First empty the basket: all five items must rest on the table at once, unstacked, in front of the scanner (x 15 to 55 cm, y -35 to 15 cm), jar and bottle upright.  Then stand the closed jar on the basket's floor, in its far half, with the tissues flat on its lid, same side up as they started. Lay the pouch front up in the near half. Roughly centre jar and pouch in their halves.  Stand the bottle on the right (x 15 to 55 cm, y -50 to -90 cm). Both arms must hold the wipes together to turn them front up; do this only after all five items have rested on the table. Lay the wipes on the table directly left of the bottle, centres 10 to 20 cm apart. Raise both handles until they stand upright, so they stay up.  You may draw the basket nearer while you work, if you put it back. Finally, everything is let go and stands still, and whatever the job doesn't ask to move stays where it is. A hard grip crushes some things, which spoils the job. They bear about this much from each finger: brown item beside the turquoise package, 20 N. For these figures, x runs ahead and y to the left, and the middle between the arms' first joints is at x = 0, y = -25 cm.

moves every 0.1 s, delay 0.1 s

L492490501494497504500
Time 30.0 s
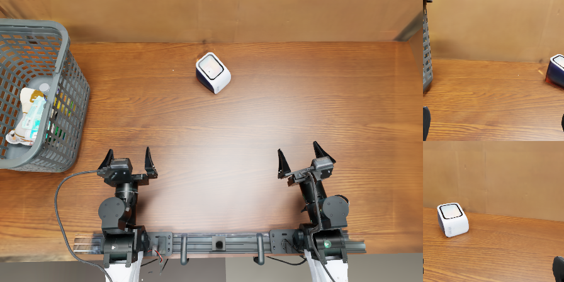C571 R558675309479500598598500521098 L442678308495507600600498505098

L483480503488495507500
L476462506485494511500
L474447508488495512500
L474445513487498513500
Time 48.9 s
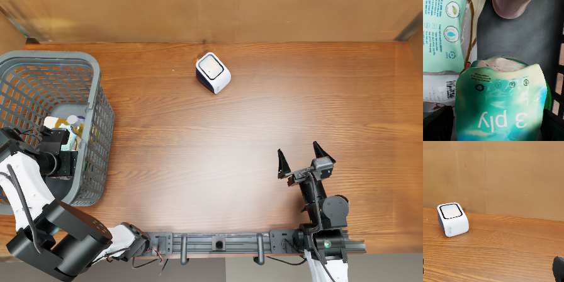C571 R558675309479500598598500521098 L393695301501597524600499502062

L500501500499501500494
L501501500499500499494
L500501500500500499494
L500501500500500500494
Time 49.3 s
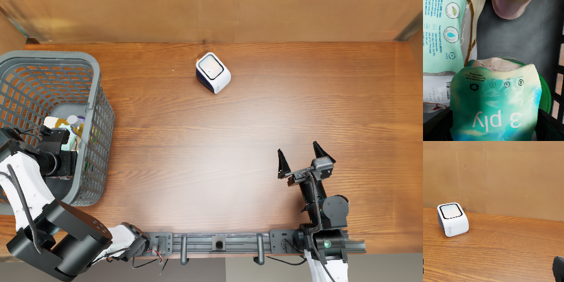C571 R558675309479500598598500521098 L393695302501597524600499502054

L500501500499500500494
L500501500499500500494
L500501500500500500495
L500500500500500500495
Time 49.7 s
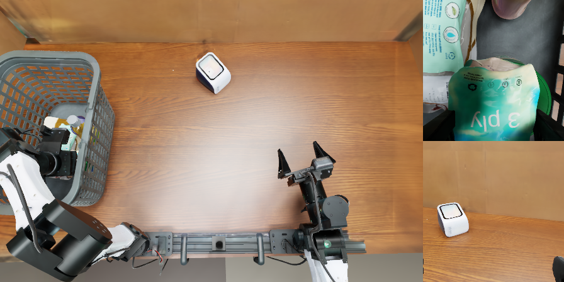C571 R558675309479500598598500521098 L393695302501597524600499502053

L500494500500500500507
L500488500
L499488501
L497489503
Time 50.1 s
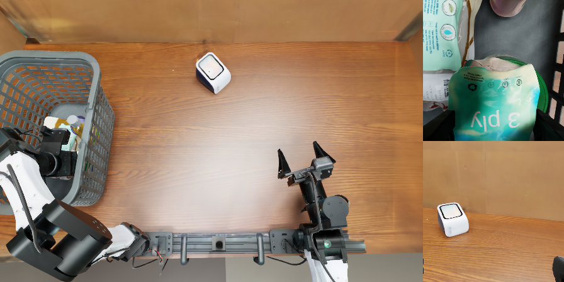C571 R558675309479500598598500521098 L394695301502597523600497502053

L495490504
L495490504
L495490504
L495490504
L496491503
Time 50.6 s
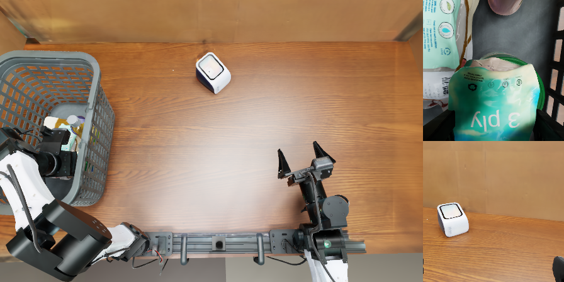C571 R558675309479500598598500521098 L393694301502597523600497502053

L498494502
L499496501
L499497500
L500498500
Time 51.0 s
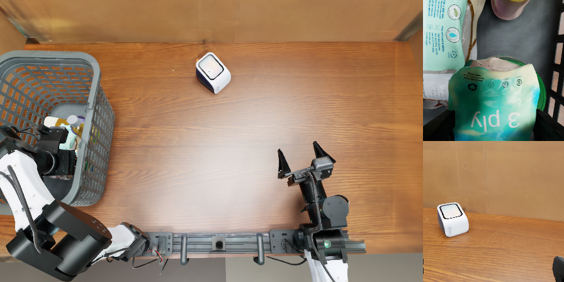C571 R558675309479500598598500521098 L393693302501597523600498502053

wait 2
L500489500
L500479500
L498457503
L498441505503500504500
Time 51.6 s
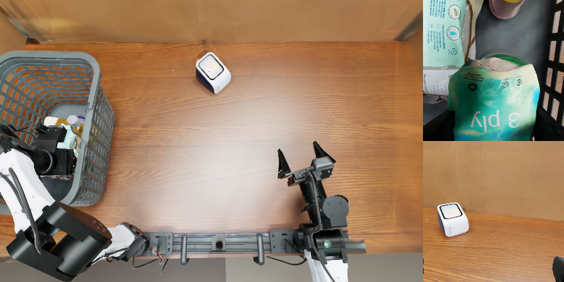C571 R558675309479500598598500521098 L394687301503598522600496502053

L499433511507501509500
L503433515510501512500
L509434517513500515500
L513434518515500516500
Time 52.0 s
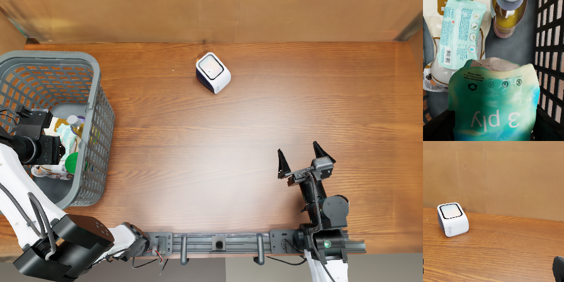C571 R558675309479500598598500521098 L394664306492594532600508499053

L522438518516501514500
L528442518516501512500
L533459517513502507500
L533472515510503503500
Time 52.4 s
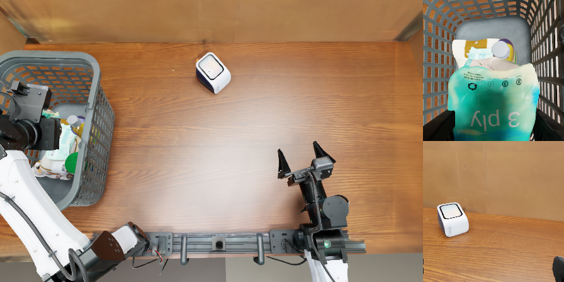C571 R558675309479500598598500521098 L405644313482585550597523496053

L532481515509503501500
L521487511506501500500
L524494509504502499500
L529499510503504497500
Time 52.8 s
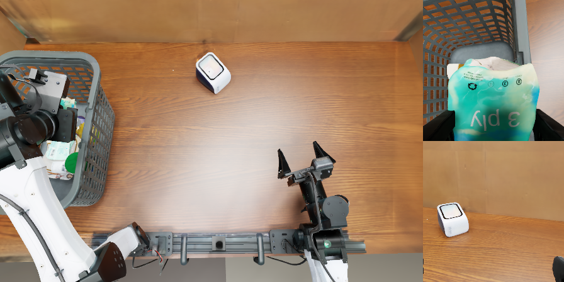C571 R558675309479500598598500521098 L415639317485581556597524491053

L536502513502506496500
L526504509501503497500
L525513509498502496500
L528519509496503495500
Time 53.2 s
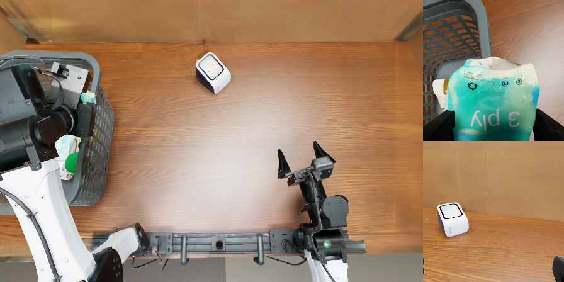C571 R558675309479500598598500521098 L426638320492580560596522483053

L534525510494505494500
L524522508495502495500
L522527509493501496500
L524533510491502496500
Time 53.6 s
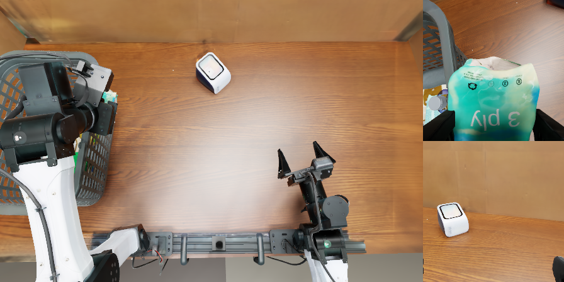C571 R558675309479500598598500521098 L436641322500581558595518476053

L529539511489503495500
L520535509491501496500
L520535508491500497500
L523537508490500497500
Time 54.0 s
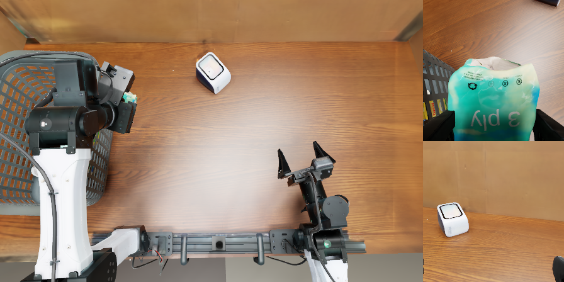C571 R558675309479500598598500521098 L446649325506585552595512470053

L527543509488501497500
L519538507489500498500
L519538505490500499500
L522539506490500499500
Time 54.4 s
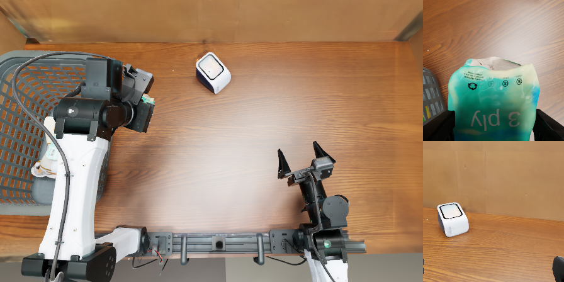C571 R558675309479500598598500521098 L455657327511589545593506465053

L526545506489500500500
L518539504490499500500
L517539502490499501500
L520540503491499501500
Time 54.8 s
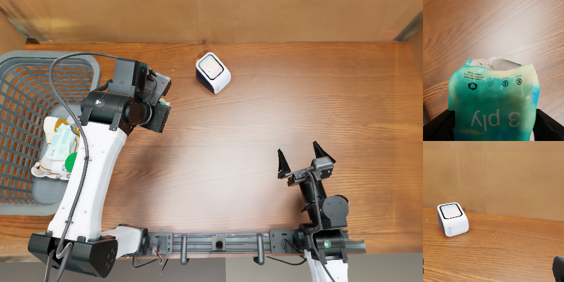C571 R558675309479500598598500521098 L463666329513591538592503462053

L525546504490500501500
L517541501490499502500
L516540500491498502500
L518541501492498502500
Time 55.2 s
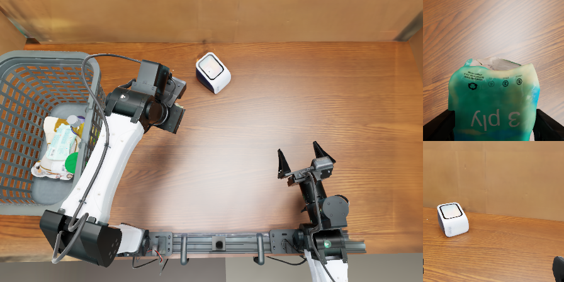C571 R558675309479500598598500521098 L471674330514594532591500459053

L523548500491499503500
L516543498492498503500
L514543497493498503500
L515543498494498503500
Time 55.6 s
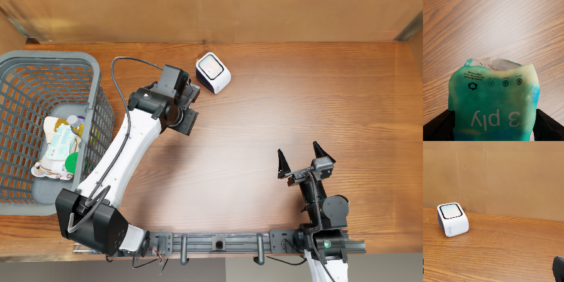C571 R558675309479500598598500521098 L479684332514595529591499458053

L519550498492498504500
L512544496492498504500
L509545495493497504500
L508547496495497504500
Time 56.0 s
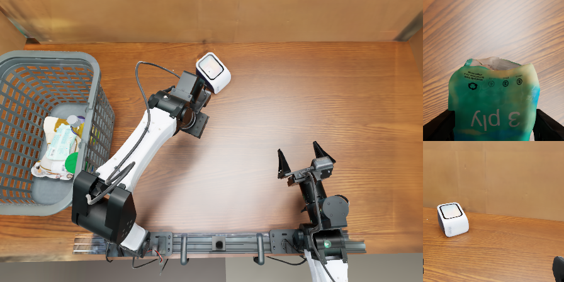C571 R558675309479500598598500521098 L486693333514596525591498458053

L511555495495498504500
L505548492494498504500
L499545491494498504500
L496542493496498504500
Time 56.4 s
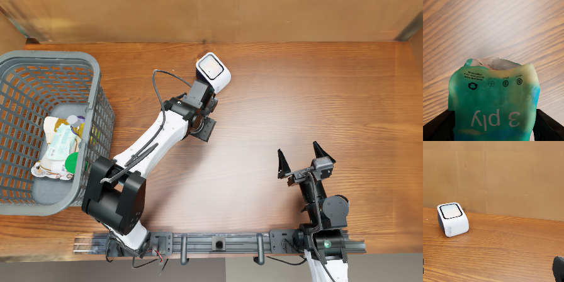C571 R558675309479500598598500521098 L490704333513596524590498457053

L495544492495498504500
L494543489495498504500
L494533490495499504500
L493529490496499504500
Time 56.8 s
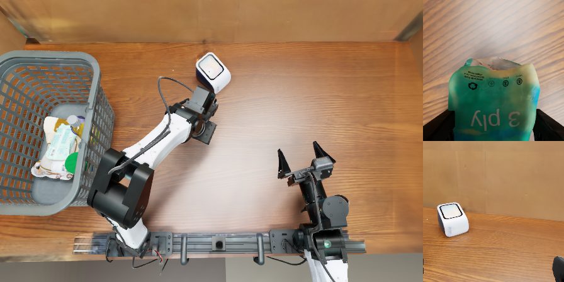C571 R558675309479500598598500521098 L491712333513596524591498458053

L494527491496499503500
L493528490496499504500
L493527490496499504500
L493526490496499504500
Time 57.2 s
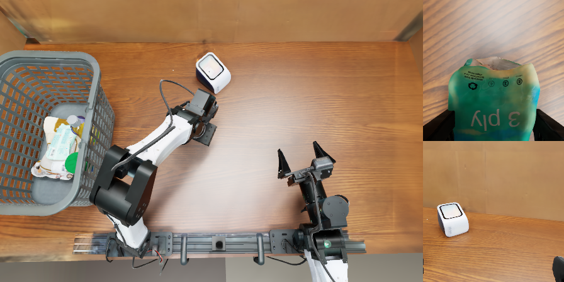C571 R558675309479500598598500521098 L491716333513596524591498458053

L493526490496499503500
L493525490496499503500
L493524489495499504500
L493523489496499503500
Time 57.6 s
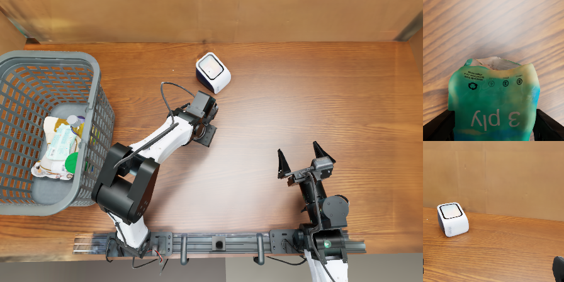C571 R558675309479500598598500521098 L491718333513596524591498458053

L493521490496499503500
L493519489496499503500
L493518490496499503500
L493518490496499503500
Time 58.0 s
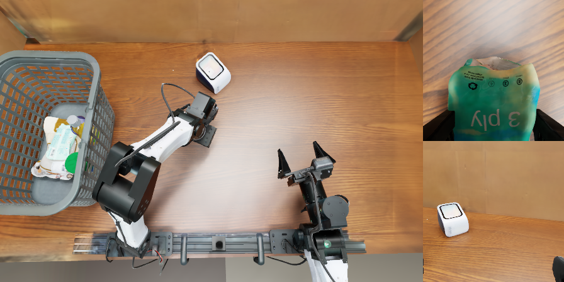C571 R558675309479500598598500521098 L491719333513596524591498458053

L493518490496499503500
L493518490496499503500
L494514491496499503500
L496508496
L498502499
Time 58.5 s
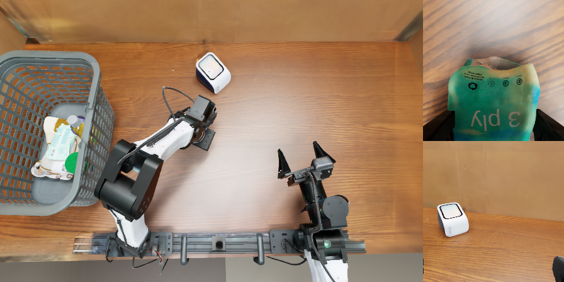C571 R558675309479500598598500521098 L489723331511597521591499459053

L499501499
hold
hold
L500501499500500500527
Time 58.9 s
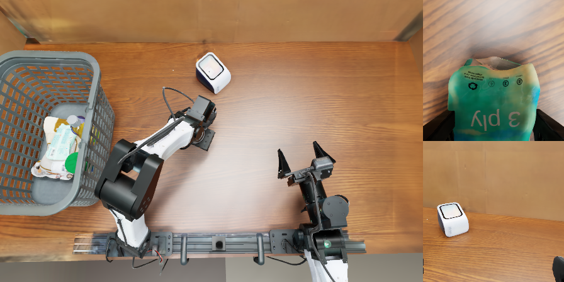C571 R558675309479500598598500521098 L489723331510597521591499459053

L500501499500500500527
L500501499500500500514
hold
hold
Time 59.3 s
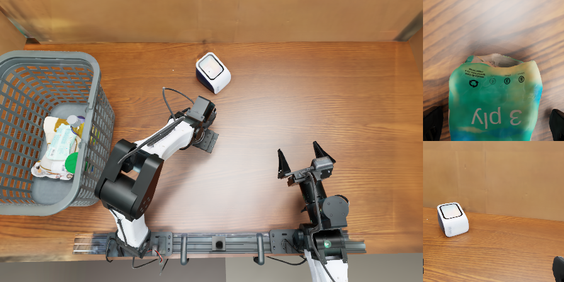C571 R558675309479500598598500521098 L489724331510597521591499459079

hold
L500475501
L500451501
L496428508504500498500
L503432521511500495500
L497430521511501494500
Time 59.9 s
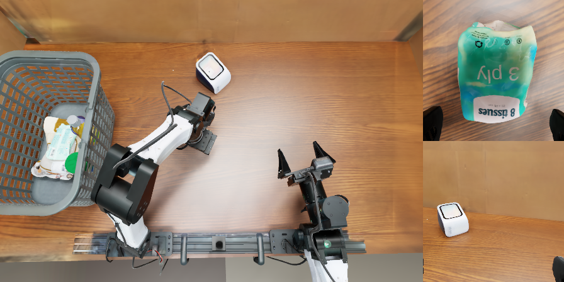C571 R558675309479500598598500521098 L487712328507598516591500459079

L481433514507501496500
L470426515508501496500
L466419519512501494500
L464420516513502493500
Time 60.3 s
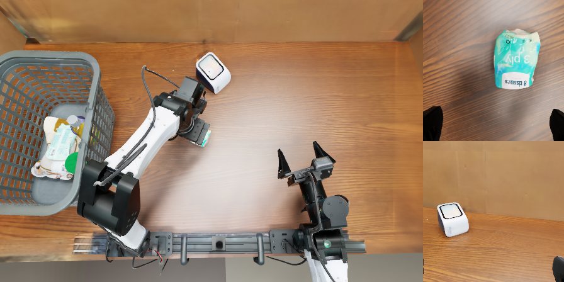C571 R558675309479500598598500521098 L478695330506598518592501462079

L462424512514503494500
L461426509514504495500
L460427507515504496500
L458427506516504497500
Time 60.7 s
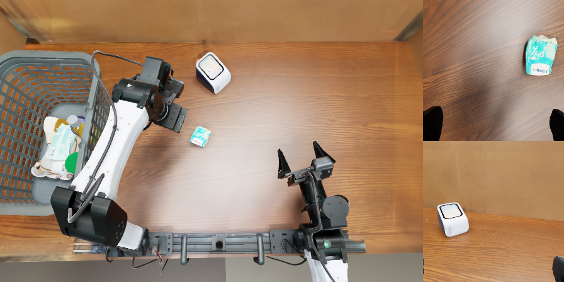C571 R558675309479500598598500521098 L465679333508597525593501464079

L456429503517503498500
L455429501518503499500
L453432498518502500500
L452435497518501501500
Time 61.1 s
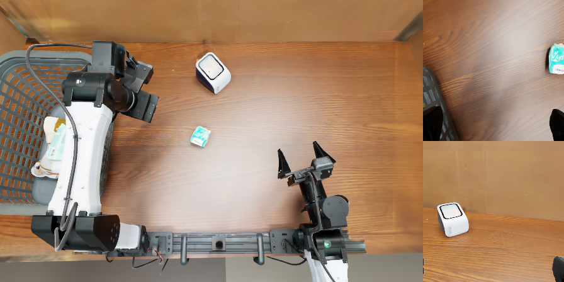C571 R558675309479500598598500521098 L446659335507592538595505468079

L456446495515500502496
L461456494512500501500
L464463493510500501500
L476471495508501500500
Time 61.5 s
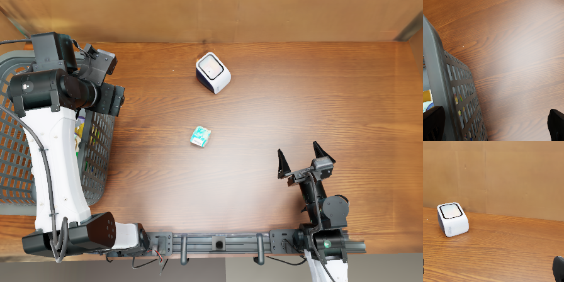C571 R558675309479500598598500521098 L430648334503588547596510475076

L475478496506501500495
L471483496505499499495
L462483496505497499500
L473484496504499499500
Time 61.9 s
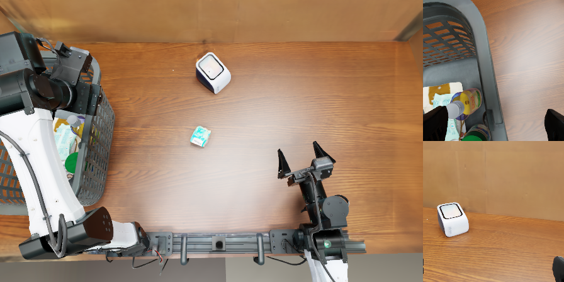C571 R558675309479500598598500521098 L418645332500587549598511481072

L474488496504500498500
L471491496503500498500
L463494494503498497500
L474493497503500498500
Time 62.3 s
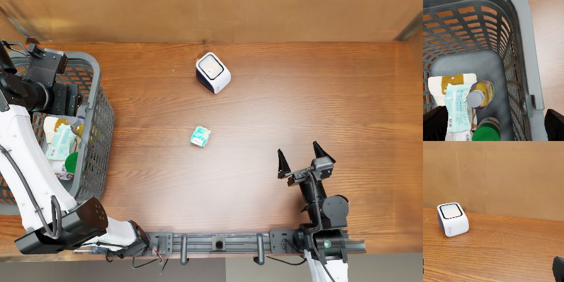C571 R558675309479500598598500521098 L408645331499588548599509486072

L480502496501503497500
L483510496499504495500
L478519494497504493500
L485513496498504495500
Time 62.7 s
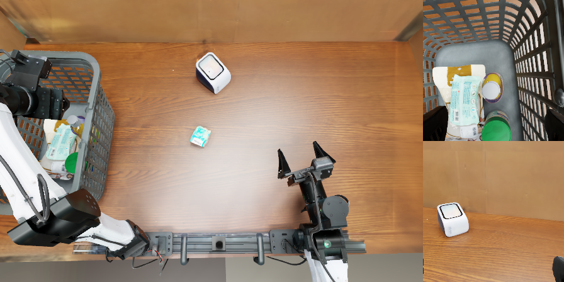C571 R558675309479500598598500521098 L398651329503591542599503488072

L493517498498506494500
L500523498498507494500
L501532496496507492500
L500528498496506493500
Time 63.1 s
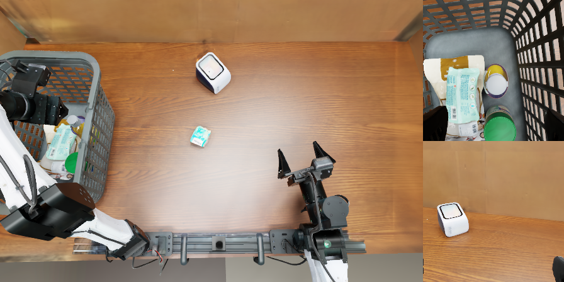C571 R558675309479500598598500521098 L396660327509593535599496484072

L500522500499504495500
L501518501502503496500
L502516499502502497500
L502510498503502497500
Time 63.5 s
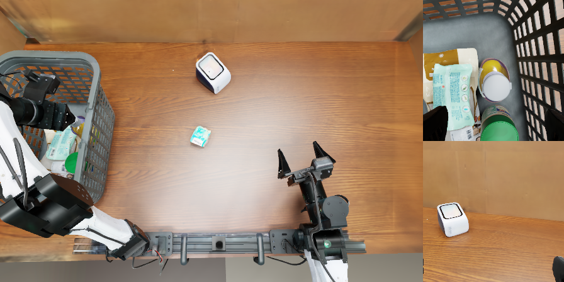C571 R558675309479500598598500521098 L396670327514594530598491482072

L502504498504502498500
L502499498504502499500
L503497499504502499500
L502496499505502499500
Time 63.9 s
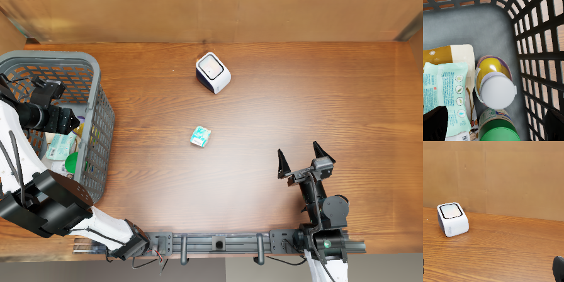C571 R558675309479500598598500521098 L396675327515595529598490482072

L502497499505502499500
L502496499505502499500
L502492499505501500500
L502489499505501500500
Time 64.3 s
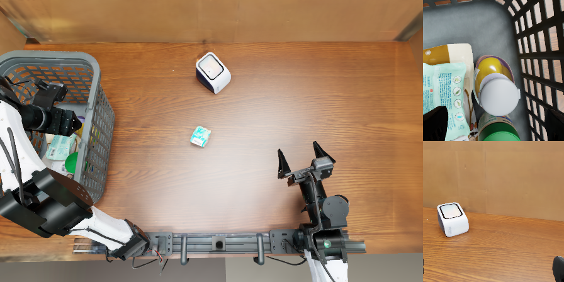C571 R558675309479500598598500521098 L396678327516595528598489481072

L502487499505501500500
L502487499506501500500
L502487499506501500500
L502486499505501500500
L501487500505501500500
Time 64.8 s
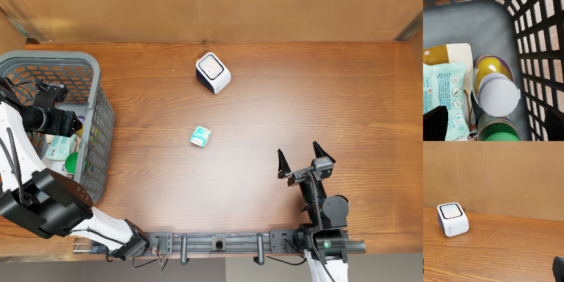C571 R558675309479500598598500521098 L396677327516594530598489481072

L501491501503501500500
L501495501
L500496501
L500497500
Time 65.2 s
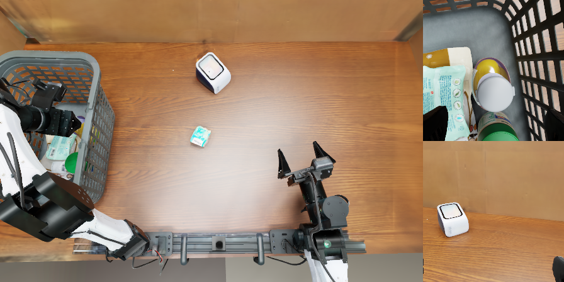C571 R558675309479500598598500521098 L397676327517593532597489480072

L499497501
L499497501
L498497501
L499497501
L499499500
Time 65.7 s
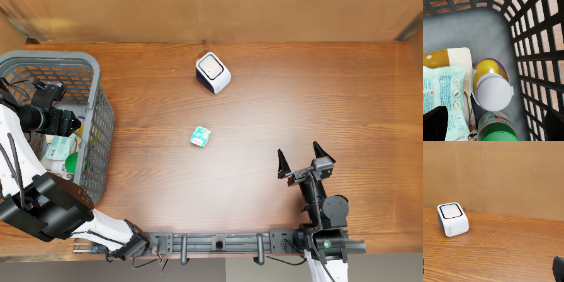C571 R558675309479500598598500521098 L397675327517593532597490480072

hold
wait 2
L501515500
L503530501500499500500
L506534498
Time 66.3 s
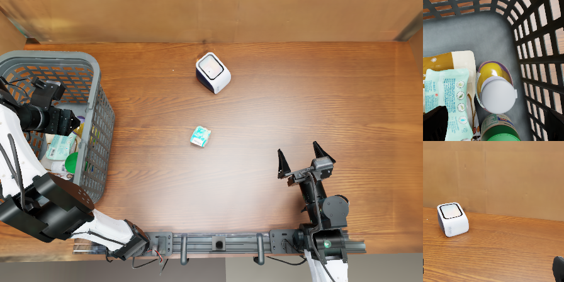C571 R558675309479500598598500521098 L395677328514592536598493479072

L508539498496499497500
L507536501497499498500
L507535500497499498500
L508528499496499497500
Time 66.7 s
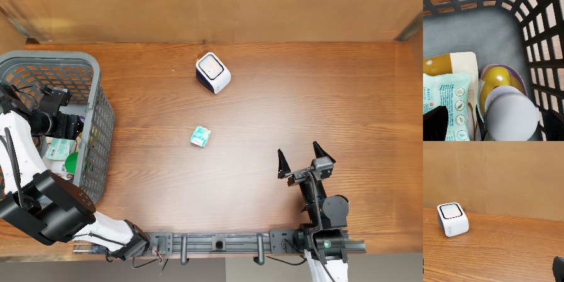C571 R558675309479500598598500521098 L395686329514592536598493480072

L508525498496499497500
L507525499496499498500
L508527498496500497500
L508525498496500497500
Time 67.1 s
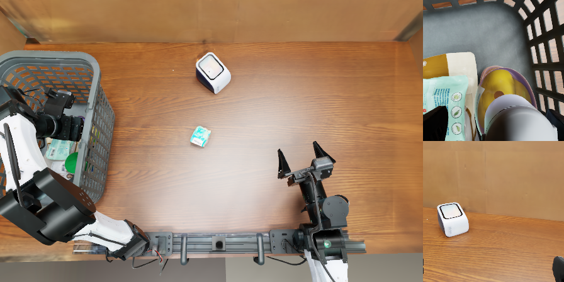C571 R558675309479500598598500521098 L396690329514592536598493480072

L507521497495500497494
L507518497495500497494
L507517497495500497488
L507517497495500497488
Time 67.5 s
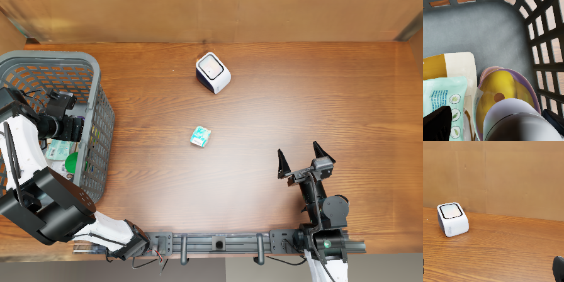C571 R558675309479500598598500521098 L396691329514592537598493480061

L507517497495500497492
L506516497496499497500
L503513498497499498500
L501508499
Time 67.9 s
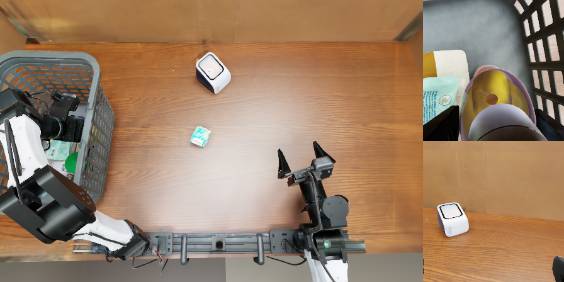C571 R558675309479500598598500521098 L398694329516593534598490481054

L500504500
L500502500499500500494
L500501500500500500494
L499500500500500500488
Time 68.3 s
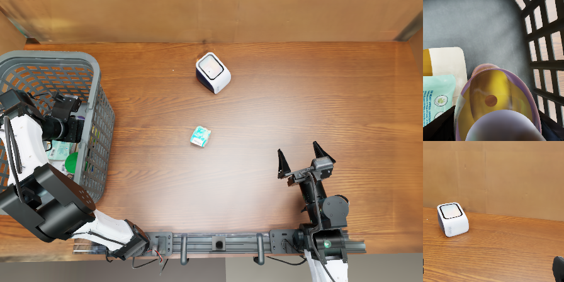C571 R558675309479500598598500521098 L398695328516593533598490481049

L500499500500500500488
L500499500500500500488
L500499500500500500488
L500499500500500500488
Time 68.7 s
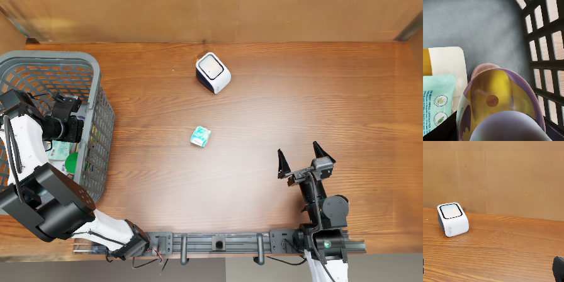C571 R558675309479500598598500521098 L398695328516593533598490481038

L500499500500500500494
L500499500500500500494
L500493500500500500494
L500487500500500500504
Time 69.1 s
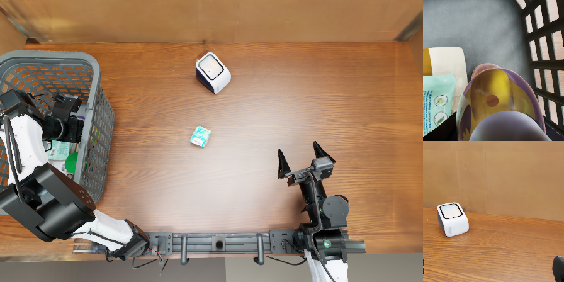C571 R558675309479500598598500521098 L398695328516593533598490481038

L499487502
L496487505503500502500
L495488507504500503500
L496488507504500502500
